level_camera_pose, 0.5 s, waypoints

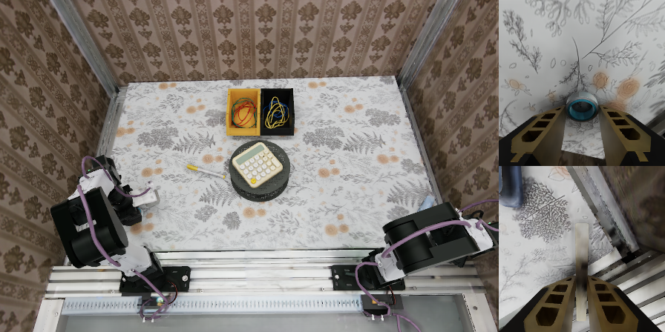R 520 941 238, 11 98 18, 83 1 -56, 12. L -398 935 361, 4 100 0, 45 -1 -89, 42. Camera 952, -3 87 49, 100 3 0
R630735310511598518583501444012 L400734340504600500545499411042

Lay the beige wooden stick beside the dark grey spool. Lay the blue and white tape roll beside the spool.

R624725311508599515579503438000 L411720339504600499529498404025
